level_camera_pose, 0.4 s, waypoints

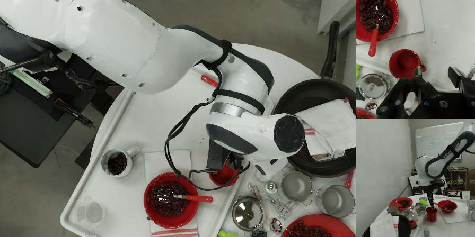R 142 953 102, -18 98 3, 12 -1 99, 52. Camera 1120, 0 98 18, 100 0 0
R535738275482598503512499599052

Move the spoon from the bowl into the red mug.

R526741246470595503507499600052
